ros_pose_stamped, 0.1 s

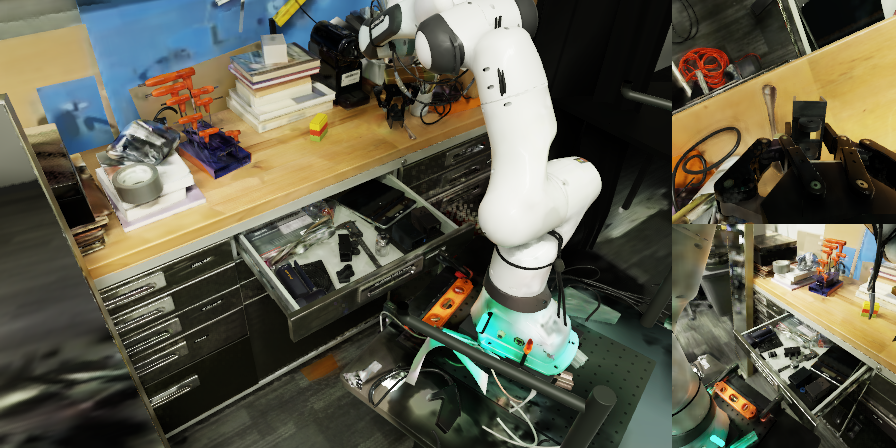R 592 -351 408, -2 1 -100, 60 80 -1, 38. Camera -219 756 1162, 52 -54 -66, -73 -69 0
pose: {position: {x: 0.5917, y: -0.3508, z: 0.4077}, orientation: {x: -0.319, y: -0.948, z: 0.000, w: 0.010}}
gripper: {position: 0.0385}

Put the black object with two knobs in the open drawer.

pose: {position: {x: 0.5492, y: -0.2818, z: 0.4115}, orientation: {x: -0.298, y: -0.955, z: -0.002, w: 0.004}}
gripper: {position: 0.0002}
